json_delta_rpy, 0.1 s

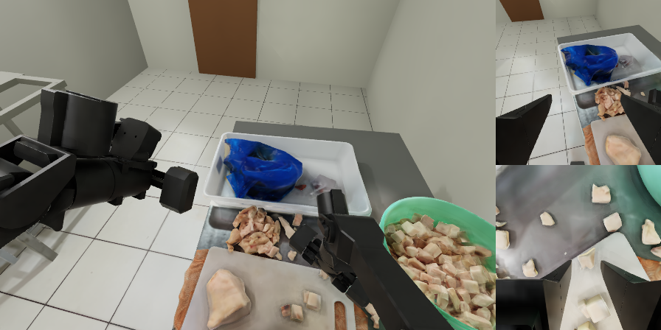R 409 -113 38, 18 -7 -98, -39 -92 0, 36. L 354 223 293, 78 -2 -63, -1 -100 1, 86. Camera 143 -25 605, 65 28 -71, 40 -92 0

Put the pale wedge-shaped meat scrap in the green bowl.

{"right": {"position": {"x": 0.8, "y": -0.1, "z": -3.0}}}
